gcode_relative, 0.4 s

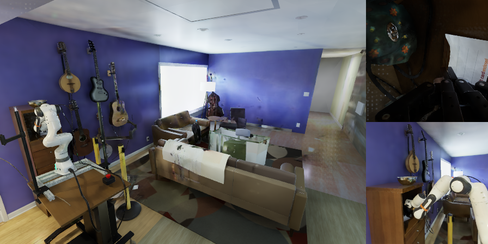R 728 -86 269, 71 -10 -70, -67 21 -71, 2. Camera -2014 610 1016, 56 -78 -28, -81 -58 0

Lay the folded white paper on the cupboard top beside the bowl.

G91 G1 X-3.2 Y0.0 Z3.3 A0.2 B0.4 C0.0 S0.0
